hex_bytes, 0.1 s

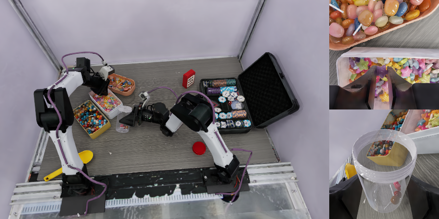R -208 814 474, -97 -2 23, 15 70 70, 64. L -336 832 652, 40 82 42, 71 1 -70, 18. Camera 894, -2 84 54, 100 2 0

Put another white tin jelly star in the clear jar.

800800800800800800C1186D87B79F87C7A0729FFF
